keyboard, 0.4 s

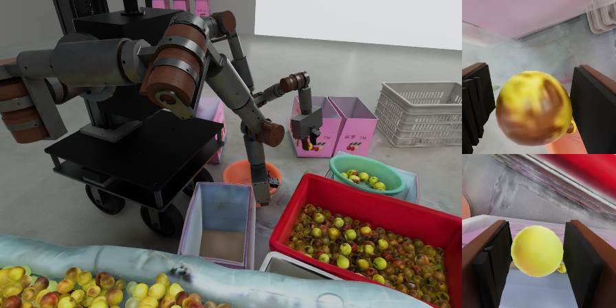R 104 619 661, 19 98 10, 1 10 -99, 32. L 331 641 1008, 21 97 -10, -75 9 -66, 43. Base. Camera 952, 0 56 83, 100 0 0

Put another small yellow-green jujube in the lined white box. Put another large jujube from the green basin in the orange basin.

R> a18 f8 w7 j2 x6 L> a19 f12 w6 j2 x6
